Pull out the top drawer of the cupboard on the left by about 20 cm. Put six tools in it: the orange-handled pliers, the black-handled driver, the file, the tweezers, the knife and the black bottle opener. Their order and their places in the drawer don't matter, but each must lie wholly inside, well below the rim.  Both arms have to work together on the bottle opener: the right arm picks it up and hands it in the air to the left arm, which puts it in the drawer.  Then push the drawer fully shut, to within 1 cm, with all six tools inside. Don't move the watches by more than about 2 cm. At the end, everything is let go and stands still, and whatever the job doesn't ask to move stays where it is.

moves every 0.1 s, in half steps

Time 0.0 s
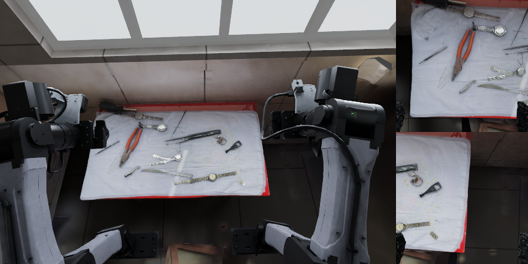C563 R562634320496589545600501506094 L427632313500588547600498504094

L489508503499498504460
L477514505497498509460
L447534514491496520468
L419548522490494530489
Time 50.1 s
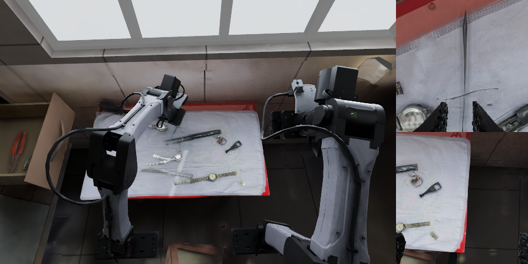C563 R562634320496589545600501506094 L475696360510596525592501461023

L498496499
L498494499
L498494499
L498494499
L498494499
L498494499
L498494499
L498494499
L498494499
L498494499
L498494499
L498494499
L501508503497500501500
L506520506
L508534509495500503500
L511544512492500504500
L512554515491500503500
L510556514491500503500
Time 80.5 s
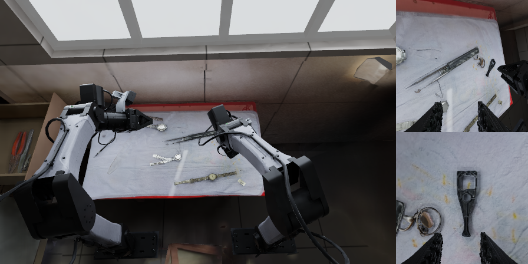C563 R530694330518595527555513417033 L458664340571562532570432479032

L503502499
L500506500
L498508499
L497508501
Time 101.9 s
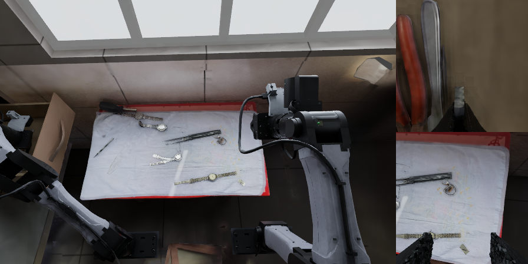C563 R544639323482586548598514512049 L332695331484598514599515506006

L497490501
L497490501
L497488503
L497488503
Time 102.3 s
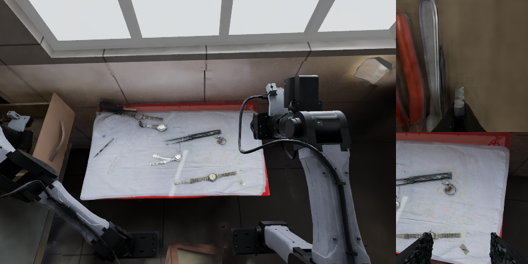C563 R544639323482586548598514512049 L332696331484598514599515506006

L497488503
L497486503
L497486503
L497484503
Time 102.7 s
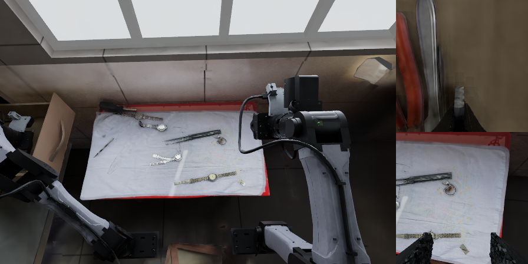C563 R544639323482586548598514512049 L332697331485598514599515506006

L497482503
L497482503
L497486503
L497494501
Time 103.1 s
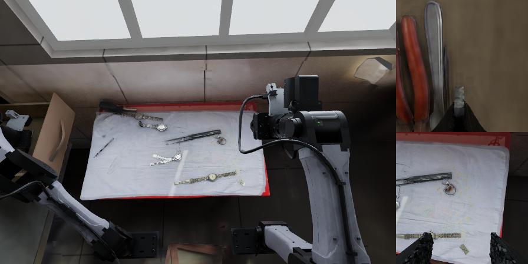C563 R544639323482586548598514512049 L332694331483597515599516506006

hold
hold
hold
L500502500498500499538
L500502500498500499538
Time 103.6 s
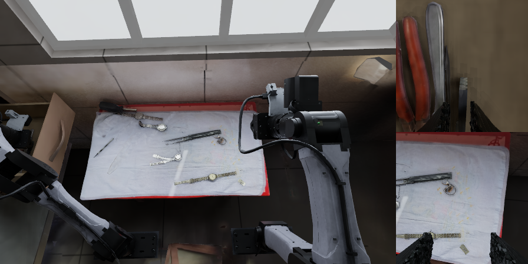C563 R544639323482586548598514512049 L331693332482597516598517506031

L500504500499500497523
L506512496
L508518494496500494500
L509526492494500492500
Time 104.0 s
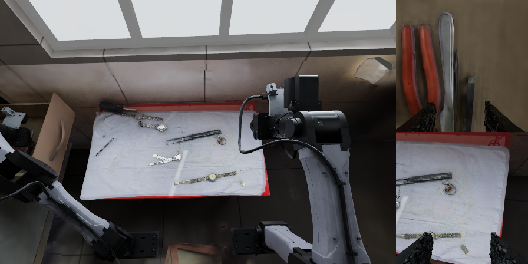C563 R544639323482586548598514512049 L330691333480597517598519507043

L506502494499500497500
L501476496501500503500
L499436497508500515500
L498396499514498528500
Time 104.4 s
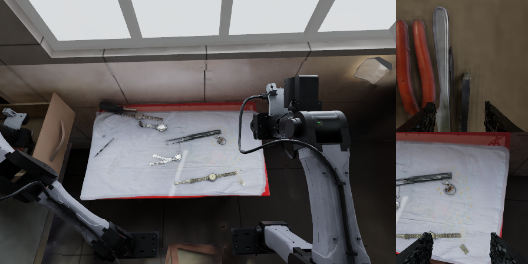C563 R544639323482586548598514512049 L332691331482597516598517506043

L500352500517496539500
L487308513521492551500
L503302522524482548500
L536324525522472535500
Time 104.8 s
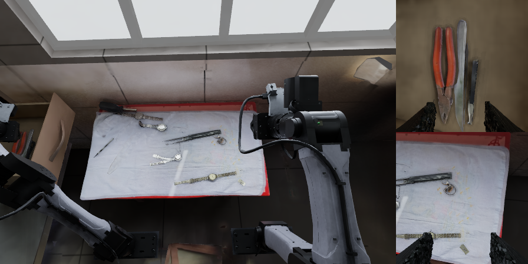C563 R544639323482586548598514512049 L335669331468592523595531511043

L585370530524458510500
L621406528527446490500
L648440524528436471500
L663462518526430458500
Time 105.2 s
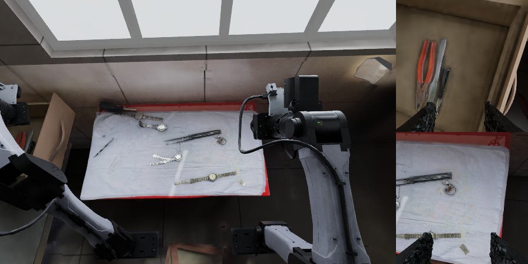C563 R544639323482586548598514512049 L354656338468591527592523532043

L662482526528424453500
L661496534531420451500
L655516553533416450500
L644526573539414452500
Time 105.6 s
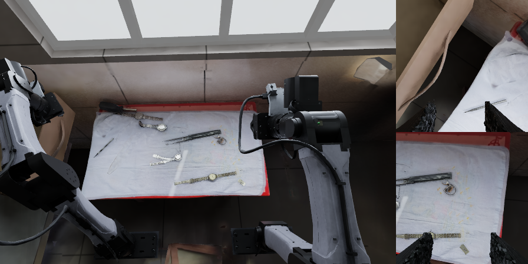C563 R544639323482586548598514512049 L377659343480595525581501558043

L618538600545414458500
L598548619550414464500
L579552631553416467500
L569556641556416470500
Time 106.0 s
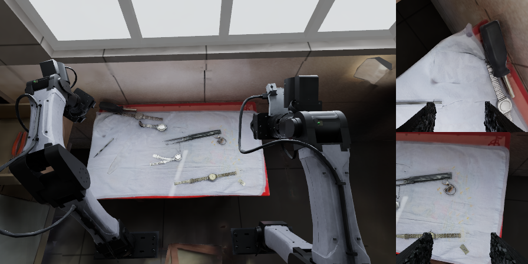C563 R544639323482586548598514512049 L398671357489594533548476584043

L552576629551428475500
L538600614541438478500
L517604582530456485500
L501590559524470491500
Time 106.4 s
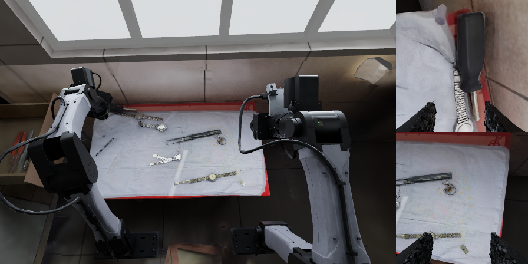C563 R544639323482586548598514512049 L407688369490591541522462590043

L494544542522480499500
L492512537520488504500
L494498532517492506500
L494500523513494506500
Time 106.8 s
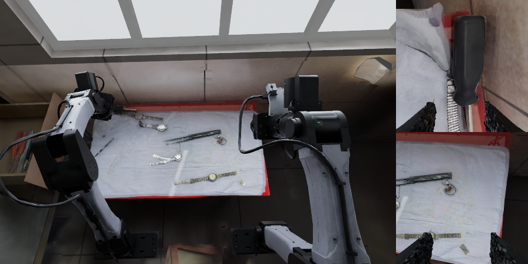C563 R544639323482586548598514512049 L406691372489588545517457588043

L497504516509494505500
L498504514507494504500
L497502509505496504500
L495500509503496505500
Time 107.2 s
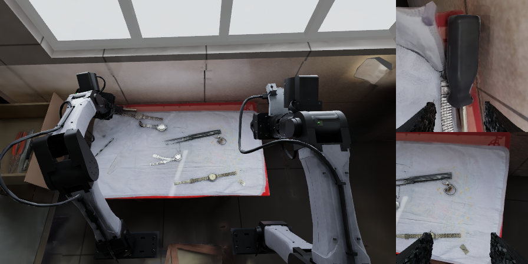C563 R544639323482586548598514512049 L406691373488587548516454587043

L492502504
L494504500
L496506499
L499506497
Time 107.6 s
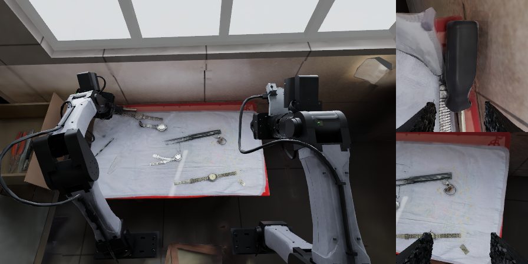C563 R544639323482586548598514512049 L406691374486586549516454587043

L501504498
hold
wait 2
L499512508498504499500
L499526516498508499500
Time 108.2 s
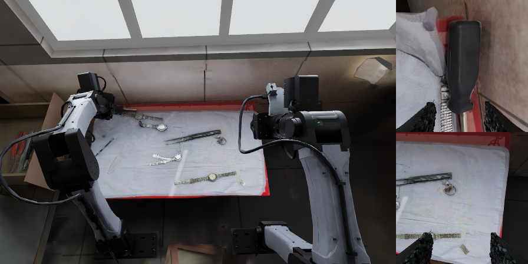C563 R544639323482586548598514512049 L406693374486587547516455588043

L497534522496508499500
L496528532500510500500
L494512536503508499500
L495506534504508499500
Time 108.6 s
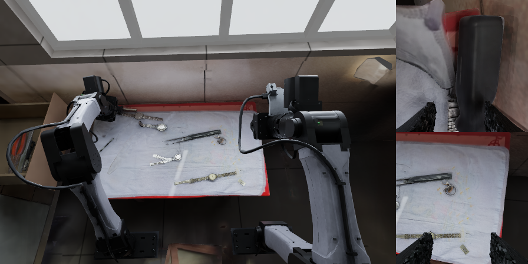C563 R544639323482586548598514512049 L405701376487589543516459590043

L497496528506508500500
L498490518504506499500
L499484515504506499500
L499484515504506499500
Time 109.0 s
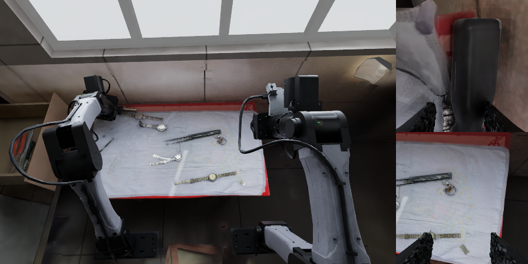C563 R544639323482586548598514512049 L405702377487589544517459589043

L500484513504506499500
L501486511504506499500
L501488509504506499500
L503492505
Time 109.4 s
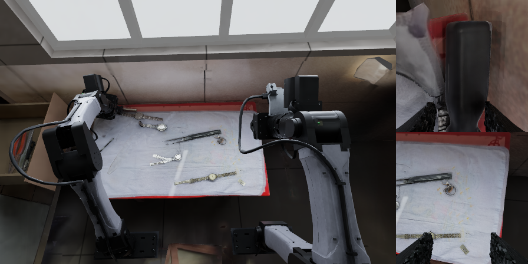C563 R544639323482586548598514512049 L404701378487588545519458589043

L501494504
L501494504
L501494504
L501496503
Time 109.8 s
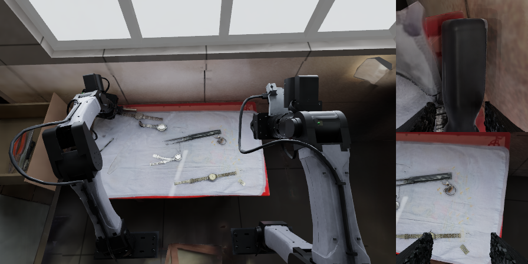C563 R544639323482586548598514512049 L405701379488588545520457588043

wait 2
L499502504
L497508508
L497510508
L497516509498498499500
L497520509
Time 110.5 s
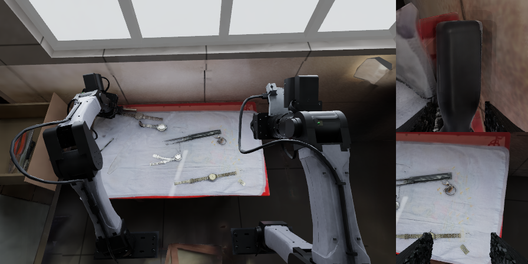C563 R544639323482586548598514512049 L405701380488588546520456588043

L499520508
L500518500
L499514496
L499512496
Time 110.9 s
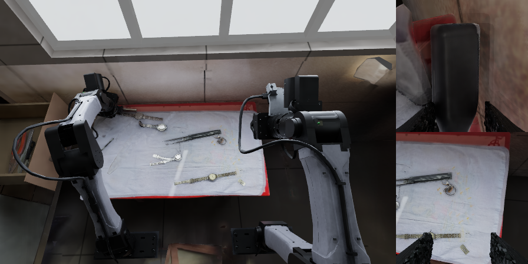C563 R544639323482586548598514512049 L404702381488588546520456588043

L499512496
L500510494
L500508494
L499504496
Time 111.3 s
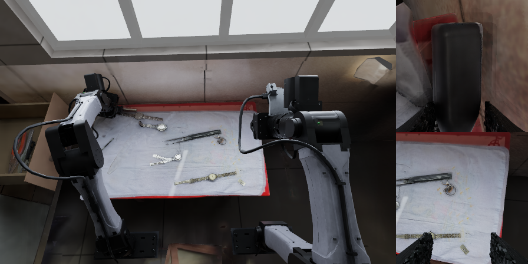C563 R544639323482586548598514512049 L404703381488588546520457588043

L501504496
L501504496
L501504496
L501502496
L501502496
L501502496
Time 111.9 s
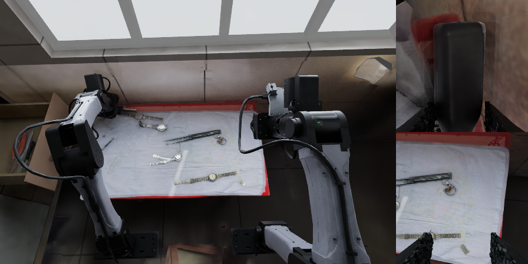C563 R544639323482586548598514512049 L404703381488588545519457588043

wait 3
L501504498
L500506500
L501506498
L500506500
L500506500
L500506500
L500504500
hold
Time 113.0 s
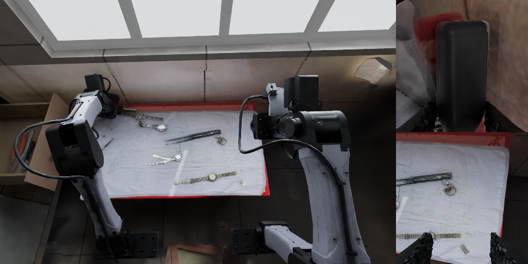C563 R544639323482586548598514512049 L404704381488589545519458589043

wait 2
L500502500500502500491
L500502500500500500491
L500502500500500500482
L501504498498502499482
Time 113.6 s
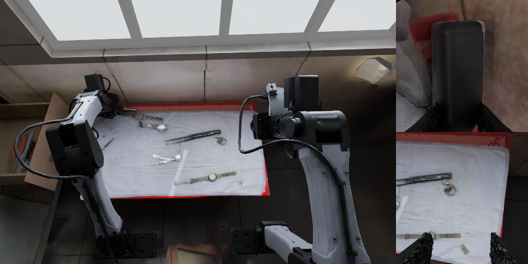C563 R544639323482586548598514512049 L405704381488588546519457588031

L499504496498500499482
L501504496498500499491
L501504496498500499491
L501504496498500499491
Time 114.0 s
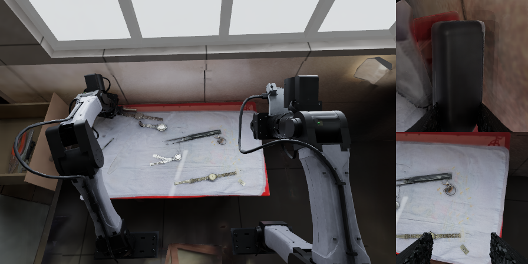C563 R544639323482586548598514512049 L405704381488588546519457588031

L501504496
L501504496
L501504496
L499504496
L501504496
L501504496
L501504496
L501504496
L501504496
L501504496
L501504496
L501504496
L501504496
L502488488
L504474480500500500490
L506462475502500501490
L508448471
L506448477
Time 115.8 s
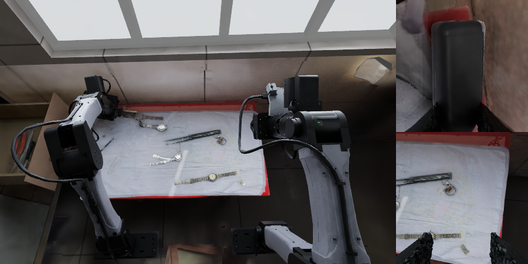C563 R544639323482586548598514512049 L405704378489589545519458589031

L504448489
L501448496508502503490
L501448498508502503490
L500448500508500503490
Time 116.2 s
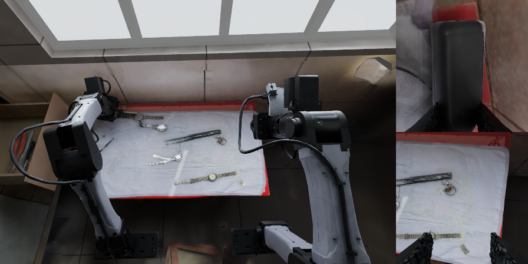C563 R544639323482586548598514512049 L406704377489589544519459589031

L499448502508500503490
L498450506509500503490
L496452511511500504490
L496458520514500502490
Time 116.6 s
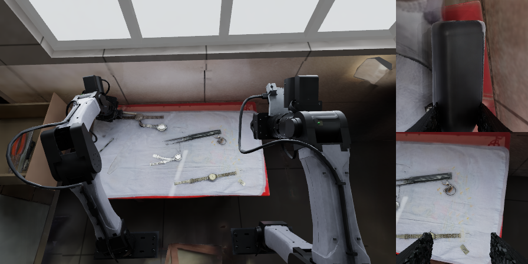C563 R544639323482586548598514512049 L406701375489590542519460590031

L494470519512500502490
L495486515508500503490
L497494516506500502490
L498494514506500502490
L496494513506500502490
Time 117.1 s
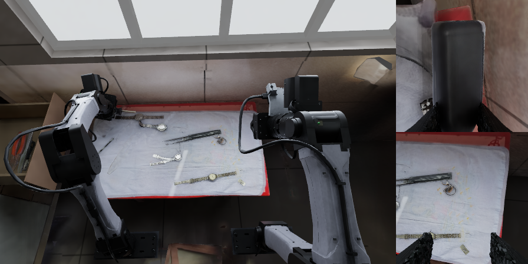C563 R544639323482586548598514512049 L406698376489589545519458589031

L496496513
L497496509
L499498508
L498500506
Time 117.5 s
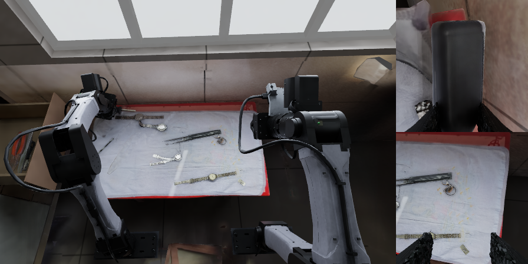C563 R544639323482586548598514512049 L406697377488588546519456588031

L499500504
hold
hold
L500506500
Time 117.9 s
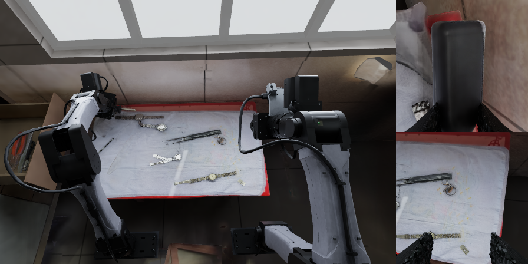C563 R544639323482586548598514512049 L406697377488587547519456588031

L500506500
L500506500
L501506498
L499508497
L499508496
L501508496
L504490487
L506470475
L495434450494508504490
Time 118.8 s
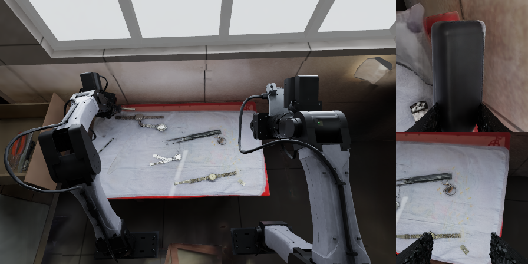C563 R544639323482586548598514512049 L406696377488587547520456587031

L487398424489516509490
L466368400481532519490
L443360384474544527490
L430366380467552531490
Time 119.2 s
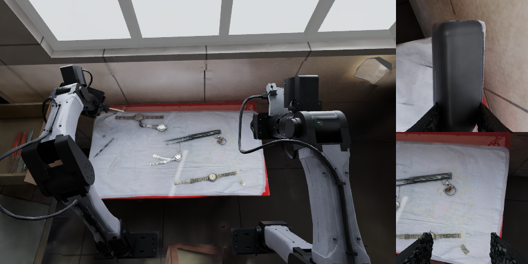C563 R544639323482586548598514512049 L398678367485588545534462586031

L432378374460558533490
L431394370455564534490
L426404366453566535490
L409420367451568539490
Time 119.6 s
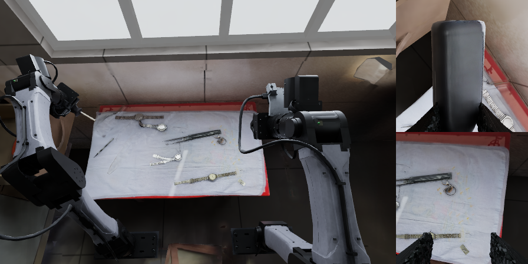C563 R544639323482586548598514512049 L383660354480591537561482577031

L393434372450568542490
L378466384450568544490
L369494398448566544490
L362526414444564541490
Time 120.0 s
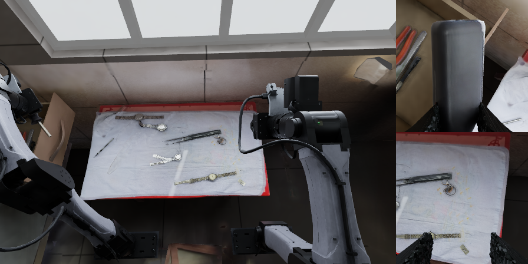C563 R544639323482586548598514512049 L362649340468589532582509557031

L356540425445562539490
L361550435448560536490
L366550441453556533490
L385566458461548527490
